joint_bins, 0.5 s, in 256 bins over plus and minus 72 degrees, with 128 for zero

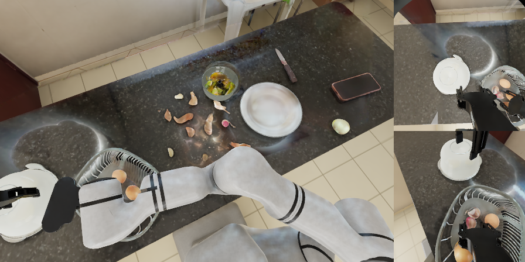R joints 125 109 -122 -40 -95 -81 201, 297 228 37, 18 28 -94, 86 -51 1, 46. L joints -76 -41 127 42 83 111 -178, 376 403 143, 8 4 -100, -3 -100 -4, 61. Camera 180 11 645, 32 -15 -93, -43 -90 0

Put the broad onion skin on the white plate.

128 122 130 122 130 123 131 193 128 128 128 128 128 128 128 255
